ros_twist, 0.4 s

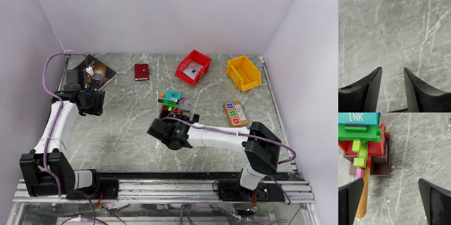R 255 -47 123, 86 -20 -47, -21 -98 4, 91. L 297 303 150, 54 -14 -83, -24 -97 0, 37. Camera -200 28 953, 52 -3 -85, 0 -100 3

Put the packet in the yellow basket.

right_twist: {linear: {x: 0.047, y: -0.106, z: 0.000}, angular: {x: 0.00, y: 0.20, z: 0.15}}
right_gripper: {position: 0.091}
left_twist: {linear: {x: 0.000, y: 0.000, z: 0.000}, angular: {x: 0.00, y: 0.00, z: 0.00}}
left_gripper: {position: 0.038}
